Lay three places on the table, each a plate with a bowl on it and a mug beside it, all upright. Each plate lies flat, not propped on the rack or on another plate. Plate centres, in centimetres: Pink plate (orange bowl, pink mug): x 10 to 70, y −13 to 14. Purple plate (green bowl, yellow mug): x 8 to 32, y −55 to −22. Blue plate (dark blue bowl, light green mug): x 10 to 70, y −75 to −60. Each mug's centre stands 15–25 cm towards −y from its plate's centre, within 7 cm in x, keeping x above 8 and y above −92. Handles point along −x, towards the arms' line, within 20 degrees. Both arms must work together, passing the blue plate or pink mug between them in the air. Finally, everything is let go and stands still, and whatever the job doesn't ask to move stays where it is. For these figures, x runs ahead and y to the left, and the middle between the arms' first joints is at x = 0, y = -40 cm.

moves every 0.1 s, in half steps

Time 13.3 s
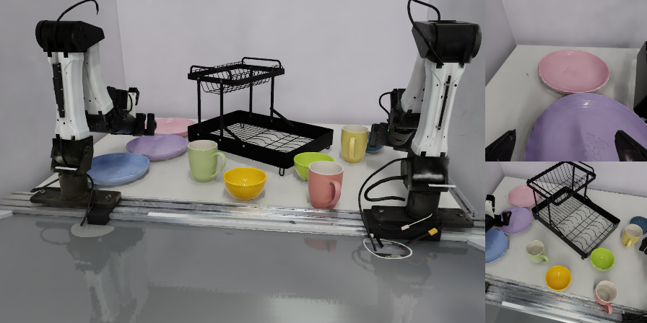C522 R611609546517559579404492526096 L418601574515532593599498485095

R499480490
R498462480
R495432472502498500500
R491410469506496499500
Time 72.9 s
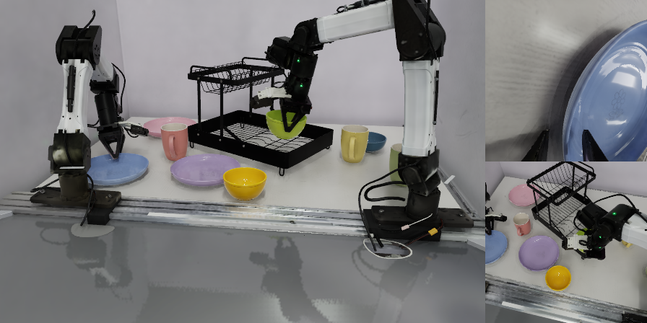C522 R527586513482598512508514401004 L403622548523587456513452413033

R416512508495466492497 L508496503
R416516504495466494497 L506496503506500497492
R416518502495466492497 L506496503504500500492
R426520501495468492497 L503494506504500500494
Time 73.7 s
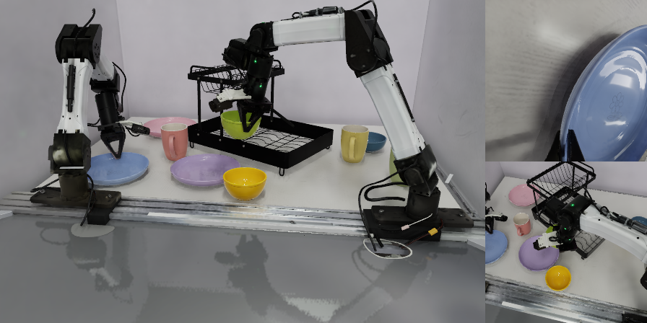C522 R501588516480598507536514408004 L404621548524587457512454412006

R431546493495468492497 L498502504500500500494
R439542494495472494497 L498502504500500500494
R437554490495470494497 L498486504
R442562485495468492497 L498470504
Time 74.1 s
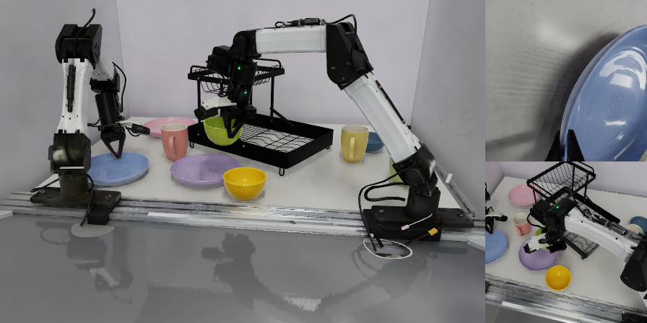C522 R490592517479598505547514413004 L404621548524587457512454412006

R447552489495472494497 L498466504
R453562488495474494497 L500440502
R466568485495478492497 L500424498
R479556488495482494497 L501426490
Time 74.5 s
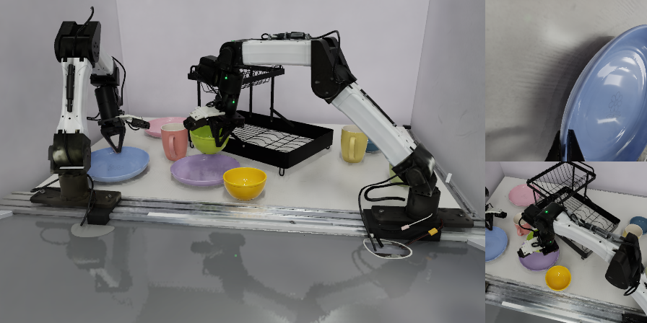C522 R483599517479598502557514419004 L404616552524589462513458410006

R487560489495488494497 L500442480492500501494
R491558491496490496497 L501462472488500499494
R491560493498492498497 L501476472486500499494
R493566491498494496497 L502480474486500499494
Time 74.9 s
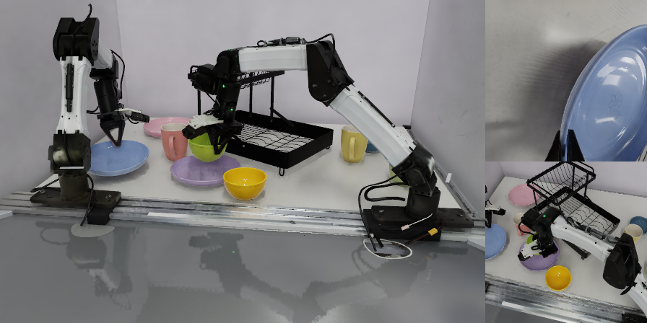C522 R482604516480598501559513421004 L404613552524590463513459410006

R493558493 L502480476488500499494
R491546495 L502480478488500499494
R493544495 L500482480490500499494
R497542494 L501486486492500501494
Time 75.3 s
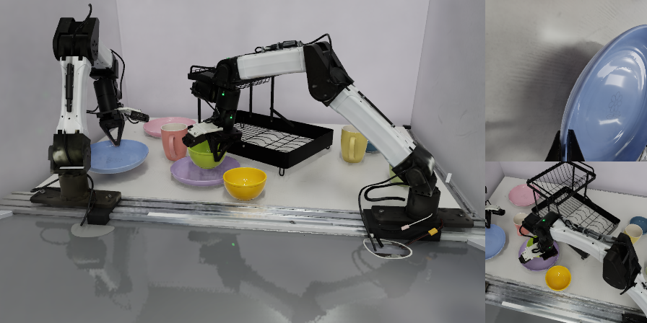C522 R482609516480598501560513421004 L404611550524588459513456411006

R497538494 L501490490
R495536494 L500494496
R497534494
R499530492
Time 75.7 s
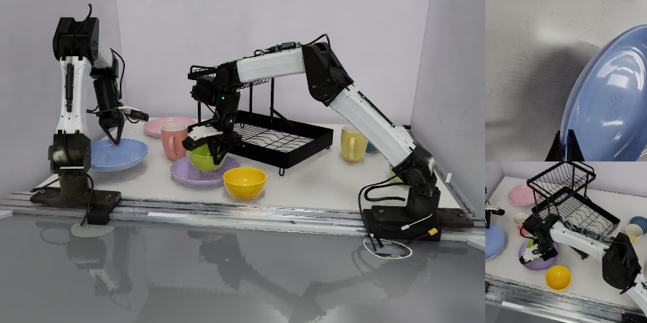C522 R481611516480598501560513421004 L404610548524587457513453412006

R499526494
R501526492
R501524492
R501524492
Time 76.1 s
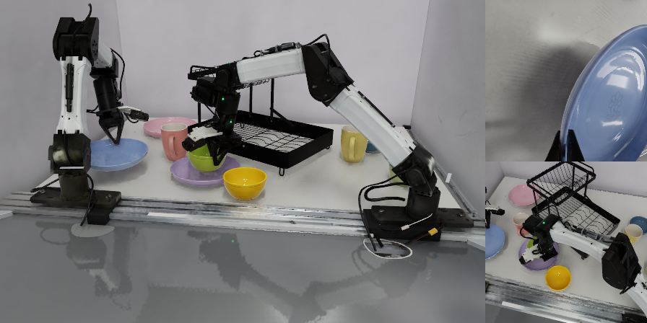C522 R481611516480598501560513421004 L404610549524587457513454412006

R501522492
R499518494
R502518496
R502516498
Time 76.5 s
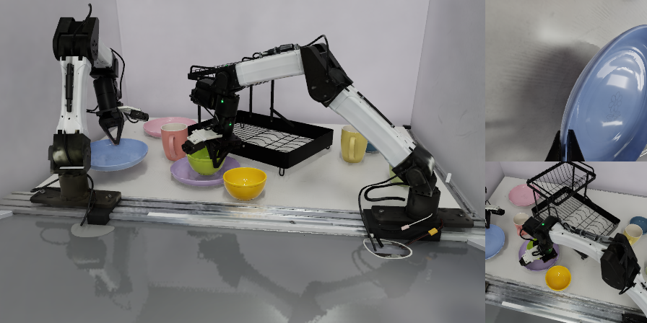C522 R481613515481598501561513422004 L404610549524587457513454412006

R502510498
hold
hold
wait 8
R500496502500500500523 L500500500500500500504
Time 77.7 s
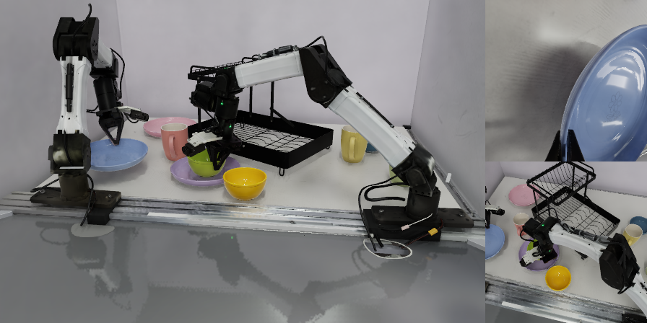C522 R481614515481598500561512422005 L404610549524587458513454412006

R500496500500500500523
R500496500500500500519
R500496502
R506472501 L513484491498494498500
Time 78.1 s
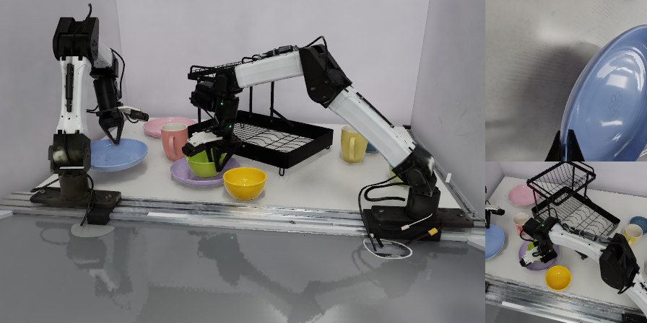C522 R481614515481598500561512422025 L404610549524587458513454412006

R510446501 L524470482498486496500
R516420498 L547442465496472496500
R518396498 L571422447493462493500
R520390478506506497500 L594420437489458491500
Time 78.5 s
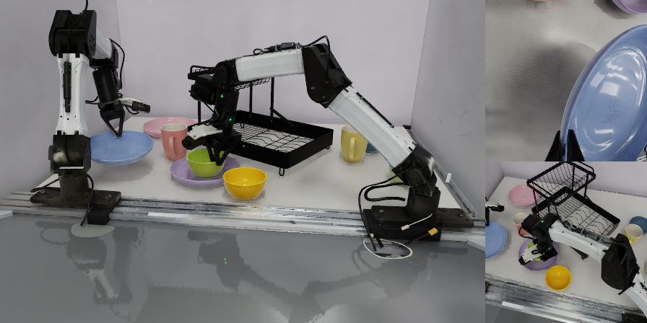C522 R481608515482598500561511422025 L408602547527590465523459412006

R520384458512512495500 L606428436485456491500
R520386440520518494510 L599454446483460492500
R517386428526522496510 L588476455481464492500
R517390430530526495507 L577488465481466492500
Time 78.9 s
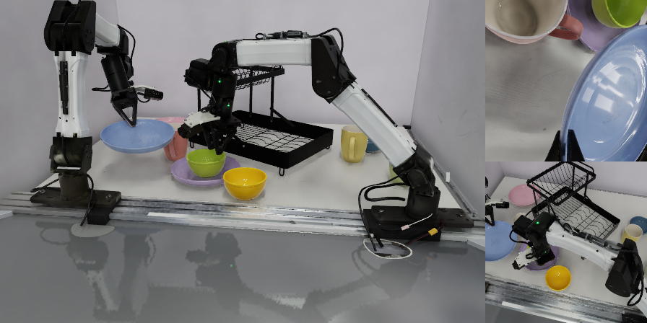C522 R481596504484599506560514421035 L422592541532589469535458416006

R524418458526526496500 L560496476485472491500
R531430467526530496500 L563498482489476491500
R531434467528532497500 L567500486493478491500
R532424457532532501500 L575500485495480492500
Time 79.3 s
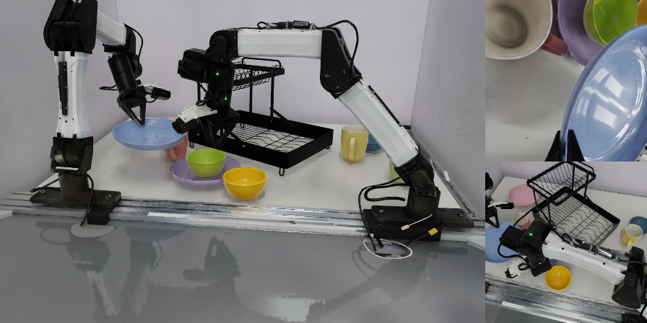C522 R482589496486598514554519418035 L428591538534589468542456421006

R527426465528528503500 L563502488495482490500
R526422457531526509500 L571500487495482490500
R528424461531528511500 L579502486495480490500
R530432473531528511500 L577504487495482490500
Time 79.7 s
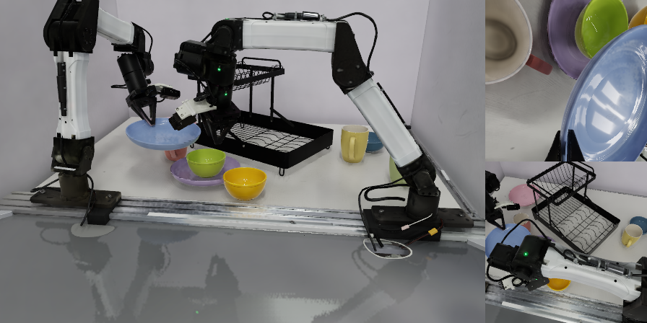C522 R483581484486595527547530417035 L438590535535589471547456423006

R521446490527526513500 L588502479497482488500
R518464502523522512500 L584502480497480488500
R515478515521520510500 L579504482497482488500
R508476519517516510500 L575502485497484488500
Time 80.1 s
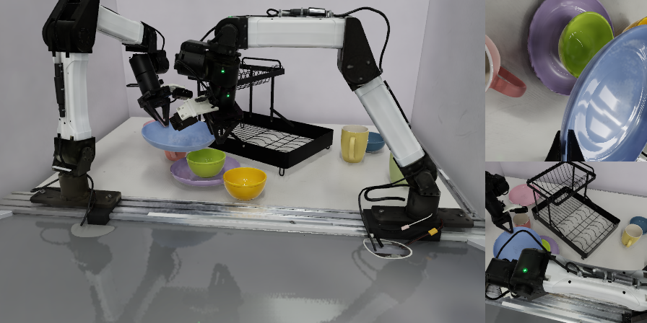C522 R485579480486593533543536417035 L446590531536589473551457425006

R502470522515514513500 L565504490495486488500
R502464520513510513500 L557506490495486488500
R504466520513510511500 L551504491495488488500
R506466518511508509500 L544504494497490486500
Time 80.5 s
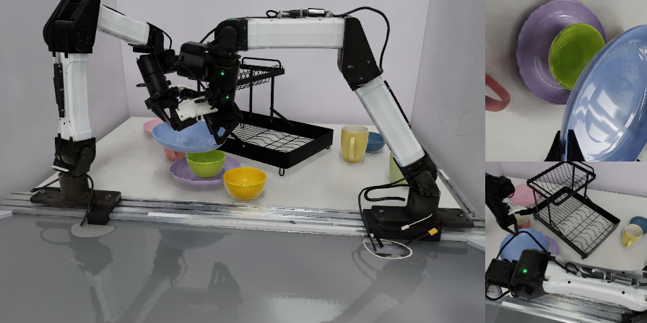C522 R485580481486592536540538417035 L453590529537589474555457428006

R506466518511508509500 L542502496497492486500
R505468514509506509500 L540504494497494486500
R503478512507504505500 L542504494497496486500
R501492506 L541504492497496486500
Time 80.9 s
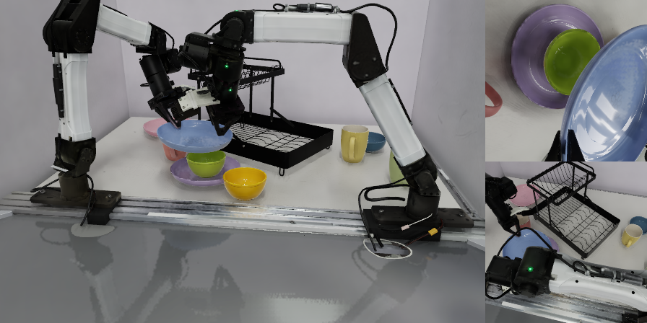C522 R486575483483590540536543417035 L456590528538589475557457430006

R498504504 L538502494499498486500
R498508500 L532502497499498486500
R498510500 L528502499499498486500
R498508500 L524502500497498486500
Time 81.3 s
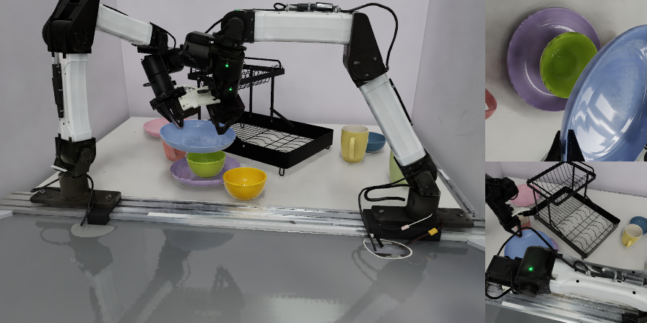C522 R486574483483590541535544418035 L457589528538589476557457430006

R498508500 L524504500497500488500
R498508498 L524504500497500488500
R498508498 L524504500497502488500
R498508498 L520504498497502488500
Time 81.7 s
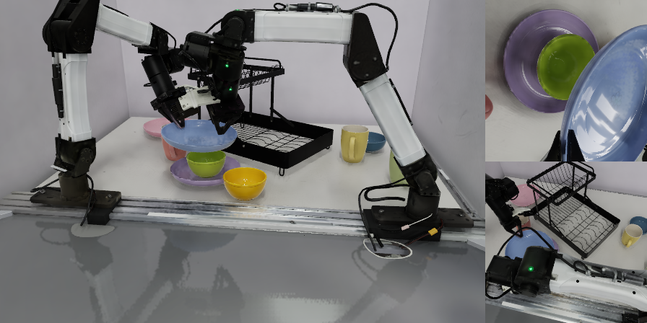C522 R486574483483590541535544418035 L459589527540588475556455431006

R498508498 L514504501497500492500
R498508498 L508506499
R500504498 L504504502
L502504500
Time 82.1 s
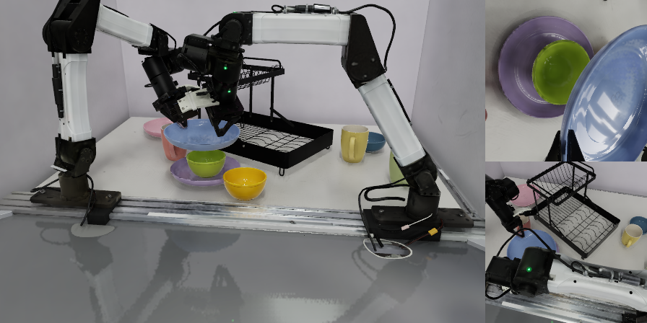C522 R485576483484590541536544417035 L460589527543587475555453431006

L498504500
L498504500
L498504500
L498504500
hold
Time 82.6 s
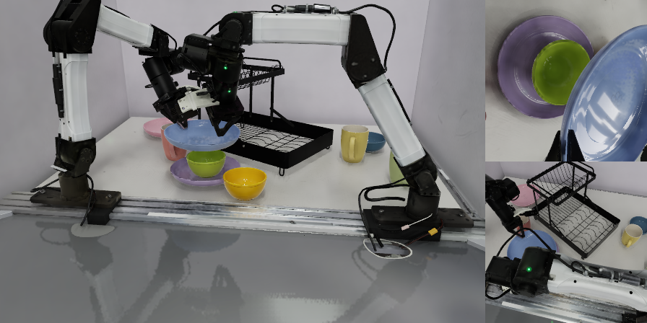C522 R485576483484590541536544417035 L460590527543587474555452431006

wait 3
R495516511
R490532521498500500500
R490532519
R490544521
